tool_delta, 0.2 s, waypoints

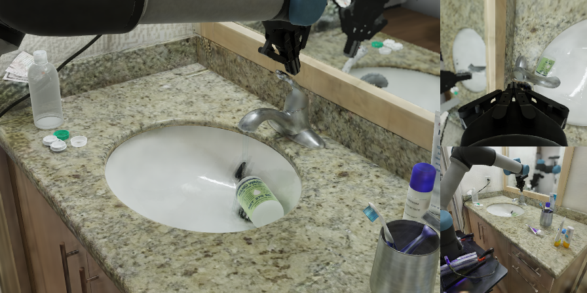R 141 473 1156, 26 94 21, -73 34 -60, 1. Camera 632, 0 49 87, 100 0 0

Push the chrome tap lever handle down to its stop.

R500509494500500500499
